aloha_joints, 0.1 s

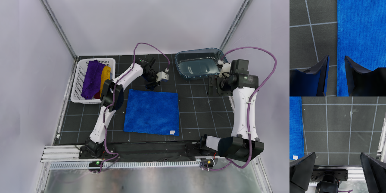R joints -14 69 79 -72 -7 -12, 239 -353 240, 49 0 -87, 0 -100 1, 86. L joints -35 139 127 -61 27 57, 403 -32 63, -5 -52 -85, -100 9 0, 30. Camera -179 24 954, 50 0 -87, -2 -100 -1
[-0.603, 2.431, 2.218, -1.066, 0.467, 0.995, 0.35, -0.247, 1.197, 1.380, -1.248, -0.117, -0.216, 1.00]

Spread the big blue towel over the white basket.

[-0.605, 2.456, 2.233, -1.084, 0.480, 1.001, 0.35, -0.247, 1.197, 1.380, -1.248, -0.117, -0.216, 1.00]
